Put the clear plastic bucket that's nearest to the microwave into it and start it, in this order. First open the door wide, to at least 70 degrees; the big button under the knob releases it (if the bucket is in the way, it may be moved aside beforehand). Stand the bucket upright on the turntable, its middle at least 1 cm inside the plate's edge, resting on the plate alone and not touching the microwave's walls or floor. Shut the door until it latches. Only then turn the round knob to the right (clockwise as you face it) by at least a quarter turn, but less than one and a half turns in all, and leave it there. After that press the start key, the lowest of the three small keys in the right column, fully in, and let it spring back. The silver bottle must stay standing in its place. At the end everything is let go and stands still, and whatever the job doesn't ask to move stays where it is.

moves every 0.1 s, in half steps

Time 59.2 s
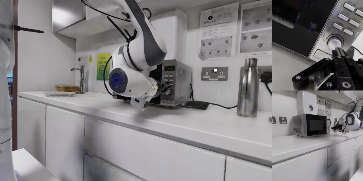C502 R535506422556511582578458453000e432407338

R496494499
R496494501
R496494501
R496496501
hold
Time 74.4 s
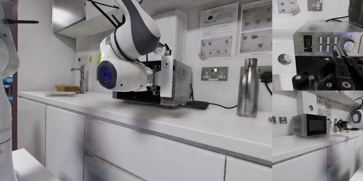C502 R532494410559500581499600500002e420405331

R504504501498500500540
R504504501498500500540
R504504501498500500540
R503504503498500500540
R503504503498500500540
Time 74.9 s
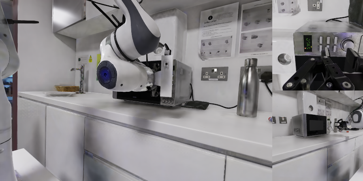C502 R532494410559500581500600500044e420405331

R503504503498500501540
R504504501500500502540
R504504501500500502531
R504502501500500502522
R504502501500500502513
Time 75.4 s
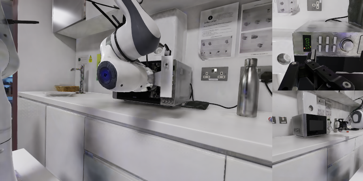C502 R532494410559501581500600499084e420405331

R504500501
hold
hold
hold
hold
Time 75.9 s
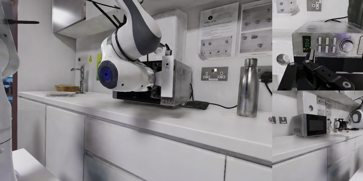C502 R532494410559501581500600499088e421405331

hold
hold
hold
hold
hold
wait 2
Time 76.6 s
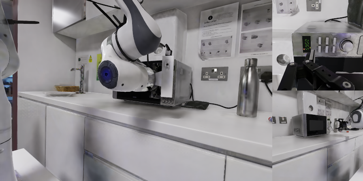C502 R532494410559501581499600499088e421405331

hold
hold
hold
hold
hold
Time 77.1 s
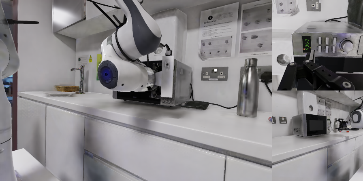C502 R532494410559501581499600499088e421405331

done
